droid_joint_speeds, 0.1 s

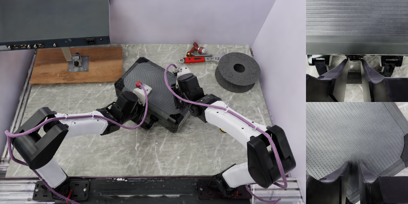R joints 30 81 51 -14 9 8, 334 -138 118, 70 22 -68, 30 -95 1, 15. L joints -46 96 47 13 -8 -6, 312 13 65, 66 -48 -58, -59 -81 1, 22. Camera -180 -10 958, 51 -3 -86, -1 -100 2

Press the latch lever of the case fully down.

[0.02, 0.02, 0.03, -0.03, 0.04, -0.02, 0.83, 0.00, -0.01, 0.21, -0.35, 0.01, 0.00, 0.75]
